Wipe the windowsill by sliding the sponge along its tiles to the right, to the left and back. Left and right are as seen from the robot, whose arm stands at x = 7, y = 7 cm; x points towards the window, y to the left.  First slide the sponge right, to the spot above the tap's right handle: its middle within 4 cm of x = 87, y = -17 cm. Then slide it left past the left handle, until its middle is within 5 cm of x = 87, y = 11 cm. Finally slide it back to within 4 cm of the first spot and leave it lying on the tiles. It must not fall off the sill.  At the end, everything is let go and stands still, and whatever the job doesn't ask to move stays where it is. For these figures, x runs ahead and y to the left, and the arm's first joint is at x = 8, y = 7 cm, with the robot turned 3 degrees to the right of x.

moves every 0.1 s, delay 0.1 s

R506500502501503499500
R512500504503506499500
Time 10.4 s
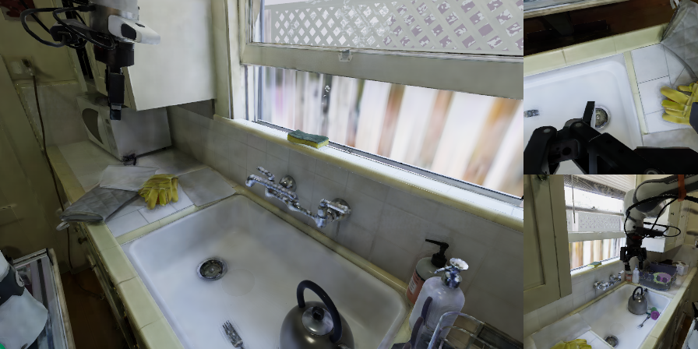C528 R417544398475597498452489587088e364465302

R531500509506514497500
R547501513510521495500
R564503518513529494500
R573505520516534494500
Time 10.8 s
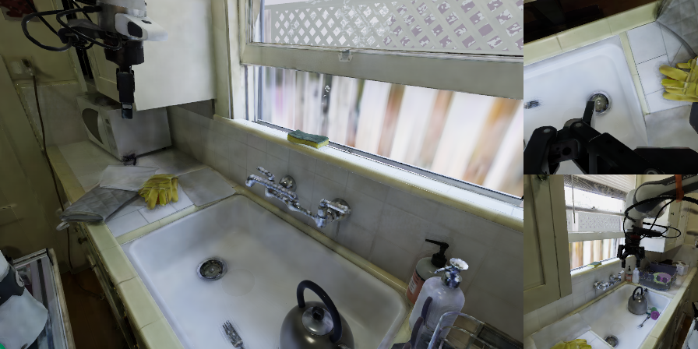C528 R428543402481598510466484593088e364465304

R577506522517537493500
R579507523517538493500
R579509523517539493500
R579510524518539493500
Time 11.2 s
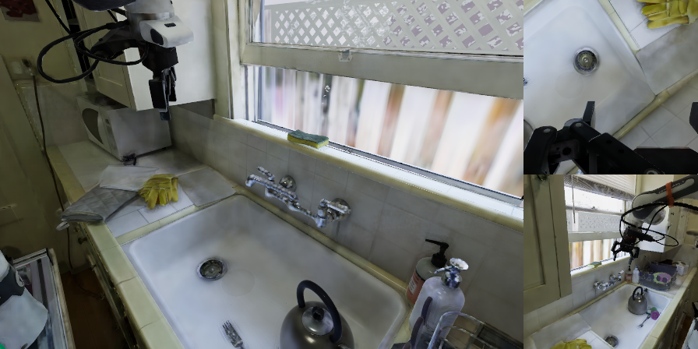C528 R453544409498595532499468595088e366464309

R579512524518539493500
R579514524517539493500
R578516525517538493500
R579518526517538493500
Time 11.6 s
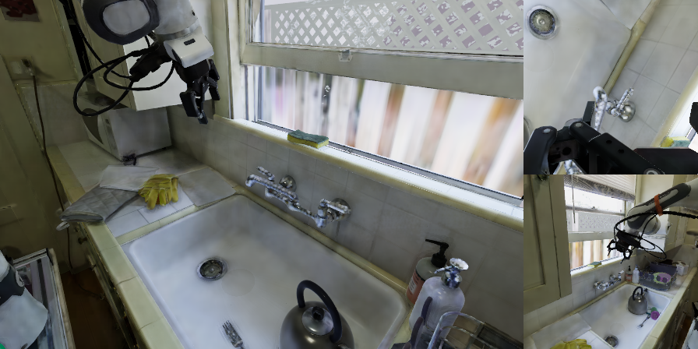C528 R478547416522586545530450581088e374462317

R579521527516535494500
R580523528515533495500
R581524530512525497500
R583526532509518498500
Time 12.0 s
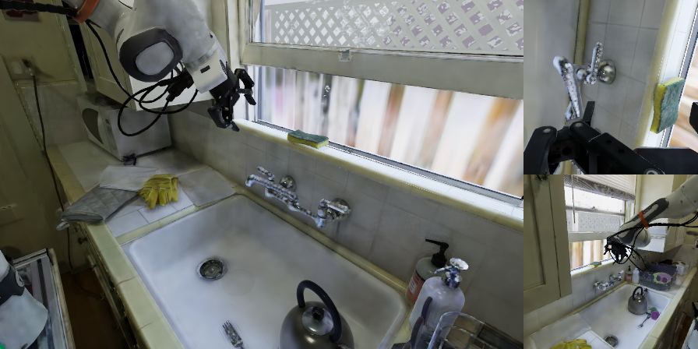C528 R500553423544577546550436559088e389462328

R584529534507510499500
R585532534505506500500
R577532533504503501500
R570531531502502501500
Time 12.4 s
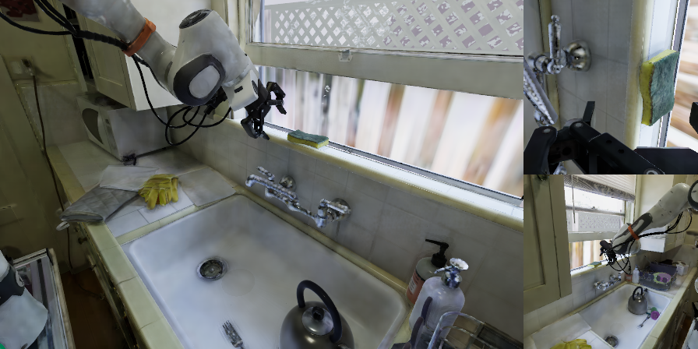C528 R519560429549575545554434552088e408466336

R553524525
R538518521
R522509515
R512502510
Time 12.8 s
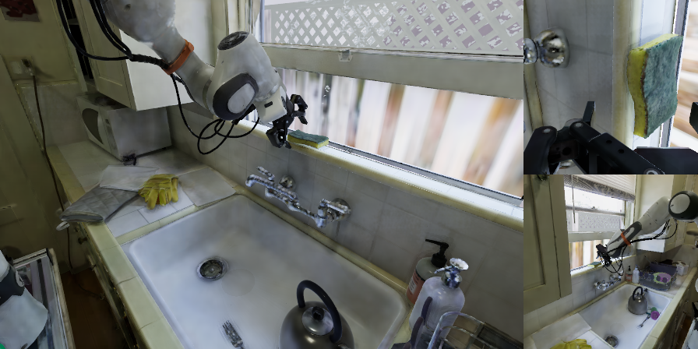C528 R534569436548575546555434551088e423474343

R507498506
R504497503
R503498501
R502500500
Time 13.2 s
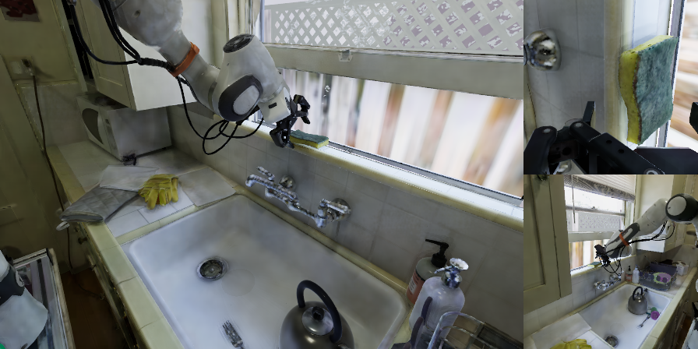C528 R535568437549574546554433551088e425476344

hold
hold
hold
hold
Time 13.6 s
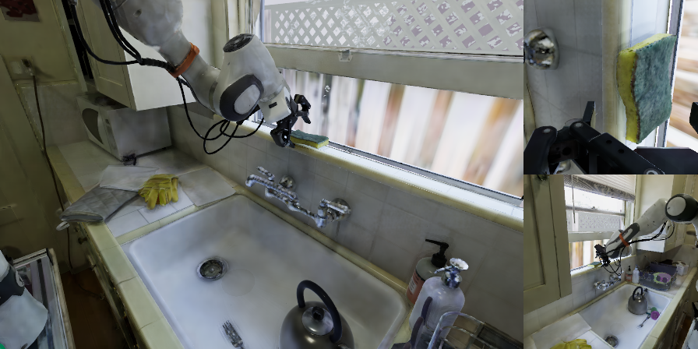C528 R536569437549574546554433550088e425476344

hold
hold
hold
hold
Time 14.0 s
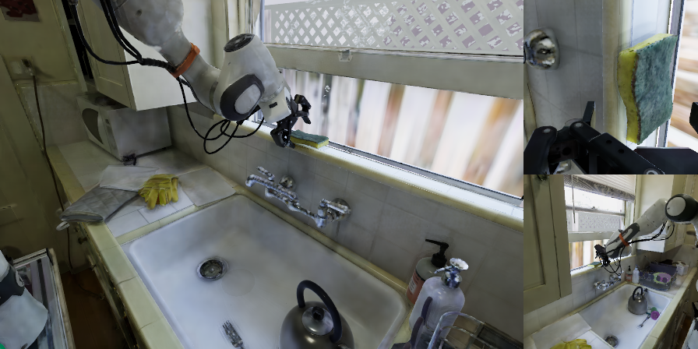C528 R536569437549575545555433551088e425476344

R501505501
R502511503
R503521504
R505529506
R505529505
R505527505
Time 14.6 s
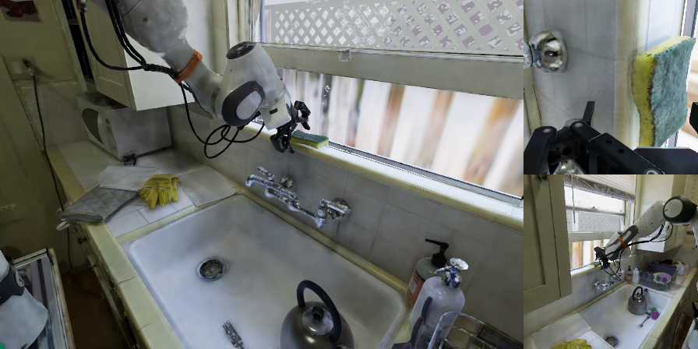C528 R536576438547576544556435552088e427478346

R504524503502500498500
R504521503502500498500
R502521501
R499524499
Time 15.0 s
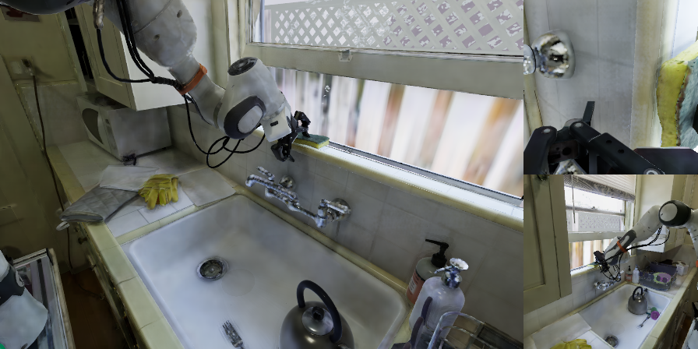C528 R536581439548575545555434551088e430481348

R502522493
R505521488
R514520475
R524520462
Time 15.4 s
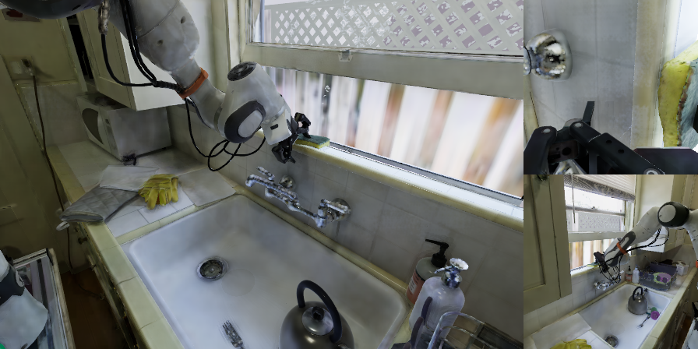C528 R538582439549573547554432550088e432482347

R533520451
R537521445
R536524443
R533523447498499503500
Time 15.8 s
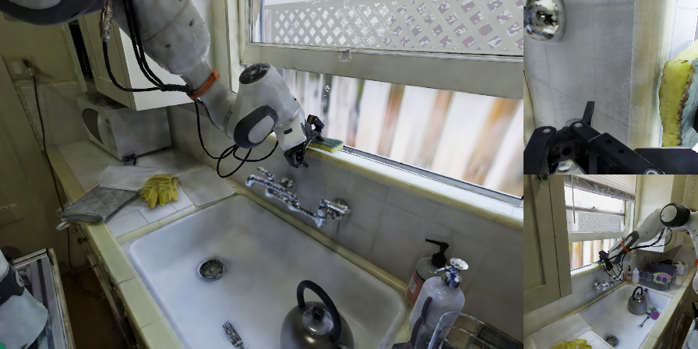C528 R547581428551572546553431549088e437483341

R530523449498499503500
R530523450498499503500
R529523451499498504500
R528523451499498504500
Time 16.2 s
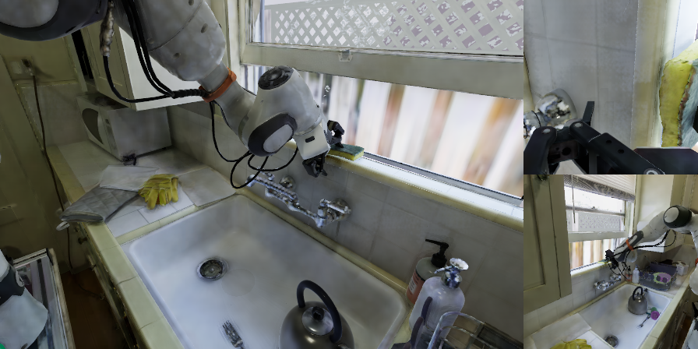C528 R559581414552572546553431549088e443486331

R522523459499498504500
R516523466499499504500
R506523479499498504500
R499523487499498504500
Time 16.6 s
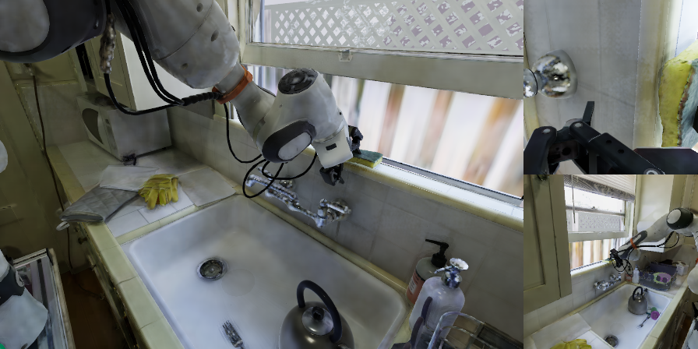C528 R567581405552572546553431549088e446489325

R496522490499498503500
R496520490499498503500
R496519490499499503500
R496519490499499503500
R496519491499499503500
R496519491499499503500
R492519495499499503500
R488519499499499503500
R477519511499499503500
R466520523499499503500
R455520535499499503500
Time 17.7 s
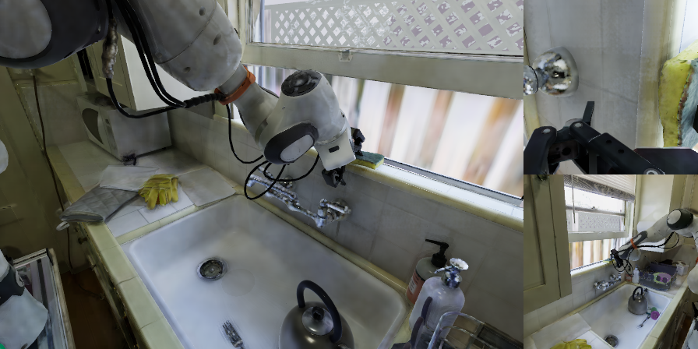C528 R567582406552572546553431549088e446489326

R444520542498498504500
R438521541497498504500
R436522537497499505500
R436522532497500505500
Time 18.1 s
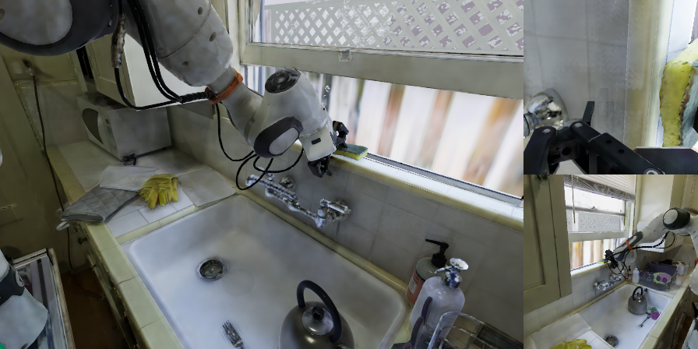C528 R557581422552571548552429549088e443487335

R437522529497500505500
R438522528497500505500
R438522527497500504500
R439522527497500504500
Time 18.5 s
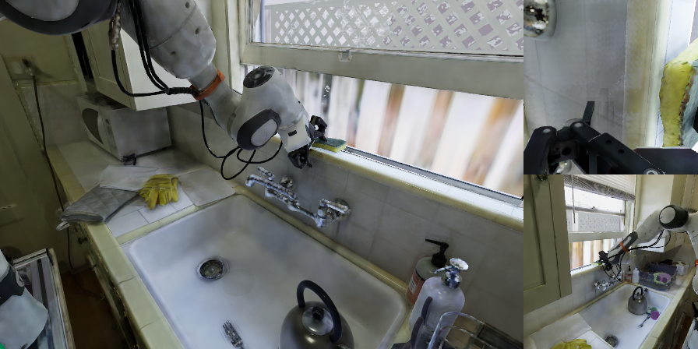C528 R546581434552571548552430548088e436485345

R439522528497500504500
R439522528496500505500
R439522528496500505500
R440522527497500505500
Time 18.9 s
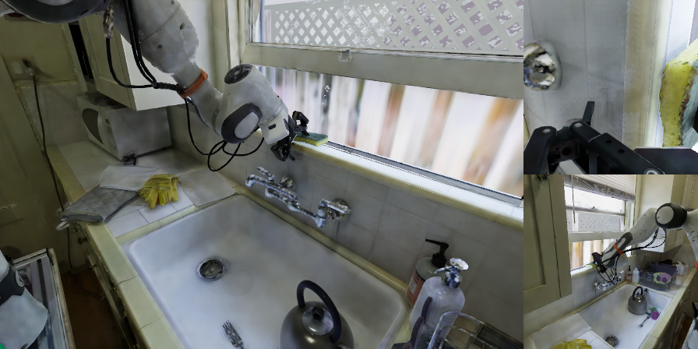C528 R534581446552571548552430549088e428483354

R441523527497500505500
R443523525497500504500
R445523524497500504500
R453523516497500504500
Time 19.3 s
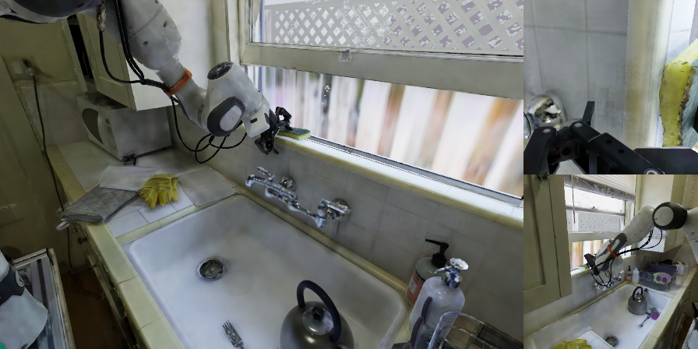C528 R521581458551571548552430549088e420483362

R462523509497500504500
R479524494497500504500
R492524483496501504500
R507523468496501504500
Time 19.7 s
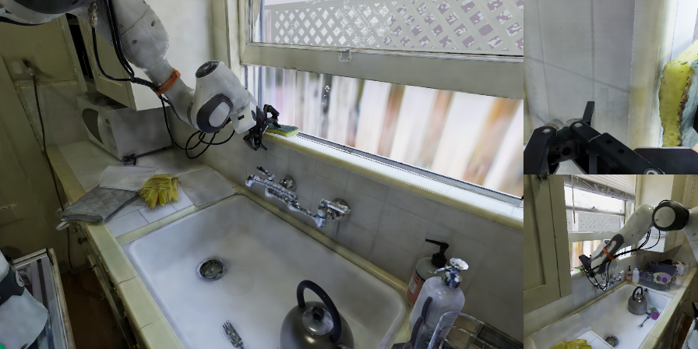C528 R515581463551571548552430549088e416482365

R518522456497501504500
R528521446497501503500
R534521438496501503500
R534523435496500503500
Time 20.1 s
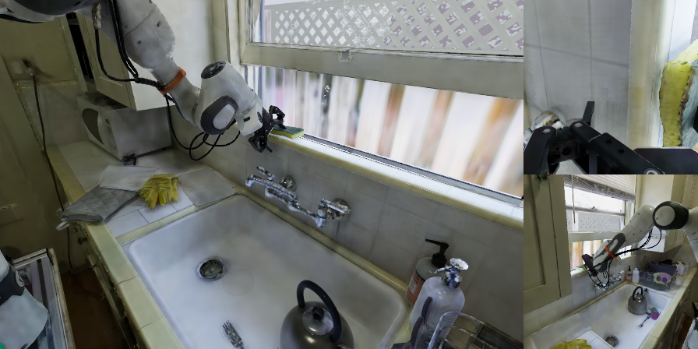C528 R521581457551571548553430548088e420482362

R531523438496500503500
R528523441496499503500
R527523442496499503500
R525523445497499504500
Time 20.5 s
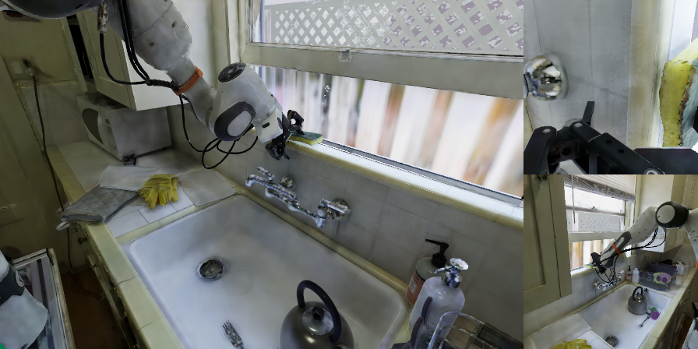C528 R536581441552571547553430548088e429482351

R526523446497499504500
R527523447497499504500
R529523448497499504500
R531523449497499504500
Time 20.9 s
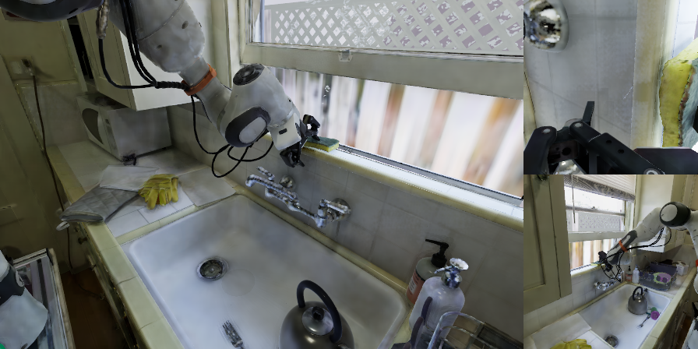C528 R546581428552572547553430548088e435483342

R532523450498498504500
R533524451498498503500
R533524451499498503500
R531524454499499503500
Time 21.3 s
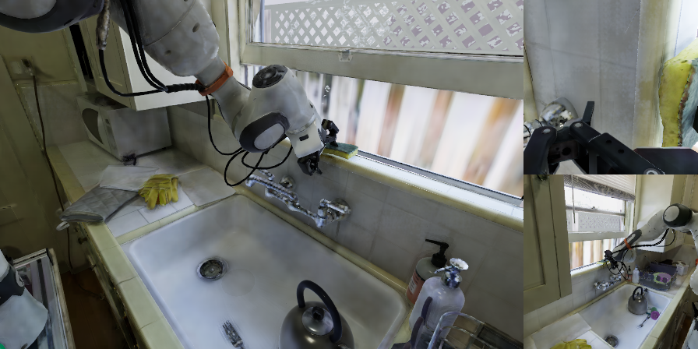C528 R557581416552572546553431549088e441485334

R527523457499499504500
R519523466499499504500
R512523473499498504500
R505523482499498504500
